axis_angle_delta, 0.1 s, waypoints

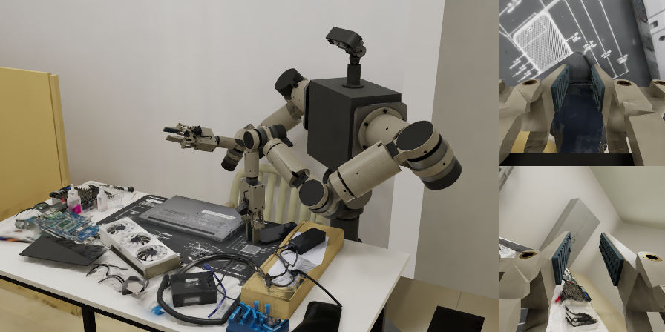R 549 -279 251, 92 25 31, 5 -84 54, 31. L 390 124 21, -2 0 -100, 18 -98 0, 25. Camera 948 1613 831, -32 -88 -34, -94 34 0

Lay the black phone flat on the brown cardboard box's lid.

right position: 0.1 -0.1 0.0; rotation: -0.87 0.11 -0.48 0.3; gripper: 3.2
left position: -1.3 -0.5 0.0; rotation: 0.22 -0.48 -0.85 0.3; gripper: 2.5
